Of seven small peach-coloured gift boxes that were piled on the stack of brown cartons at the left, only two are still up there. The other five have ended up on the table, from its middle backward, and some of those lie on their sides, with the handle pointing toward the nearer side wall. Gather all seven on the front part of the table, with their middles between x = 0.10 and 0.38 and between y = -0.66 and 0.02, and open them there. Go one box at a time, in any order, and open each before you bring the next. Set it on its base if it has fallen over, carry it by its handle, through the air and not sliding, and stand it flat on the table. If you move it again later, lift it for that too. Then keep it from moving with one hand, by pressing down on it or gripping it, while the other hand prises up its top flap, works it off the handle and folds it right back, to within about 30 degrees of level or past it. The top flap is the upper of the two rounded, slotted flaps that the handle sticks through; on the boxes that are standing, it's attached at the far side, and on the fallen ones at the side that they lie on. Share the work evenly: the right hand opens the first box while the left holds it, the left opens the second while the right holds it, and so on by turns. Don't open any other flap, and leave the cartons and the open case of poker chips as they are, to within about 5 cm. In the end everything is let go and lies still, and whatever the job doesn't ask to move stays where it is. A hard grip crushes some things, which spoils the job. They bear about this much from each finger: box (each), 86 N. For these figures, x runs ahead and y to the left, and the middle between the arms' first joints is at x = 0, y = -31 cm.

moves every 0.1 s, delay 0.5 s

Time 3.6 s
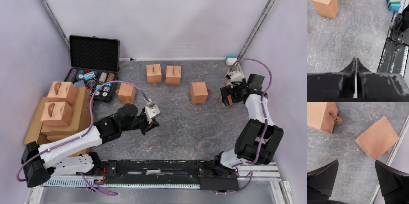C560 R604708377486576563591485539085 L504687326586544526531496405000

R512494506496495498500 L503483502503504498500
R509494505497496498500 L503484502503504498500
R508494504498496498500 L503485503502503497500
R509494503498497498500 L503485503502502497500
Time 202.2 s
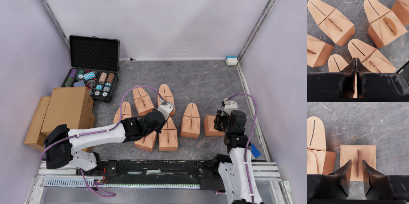C560 R580713342501560580600501498031 L511701337554557561574503432000

R500481500495500515509 L553487497504501493500
R497485499496499513500 L543488497503500493500
R495488497495498514508 L542490497503501494500
R493490497495498515508 L543490497503500494500
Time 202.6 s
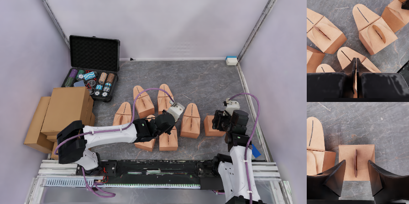C560 R581714342500562578600505497053 L522703336557556561572502431000

R495488498495498517506 L552489496503501493500
R496490498496499514500 L543490495502501494500
R495489497496498514507 L541492494502501495500
R494488497496498515507 L543491495502501495500
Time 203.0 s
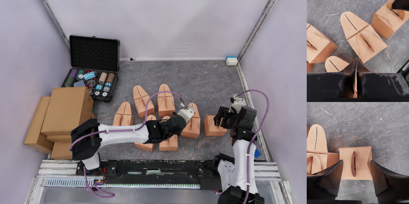C560 R584710343494564577598517494064 L534705335559554560570503429000

R496486499496498517506 L551491494503502494500
R496489498496498514500 L540493493502502496500
R494490497496498515507 L536497493502502497500
R493489497496498515507 L532495496502502496500
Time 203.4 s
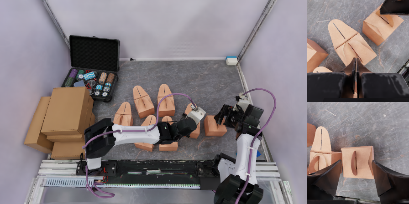C560 R584709344487566574596528492071 L545707334561552559568502427000

R495486498497498515505 L534494498503502496500
R495486498497498514500 L530496497502502497500
R493489497497498514500 L527497496502503497500
R492491496496498514500 L523495496503503497500
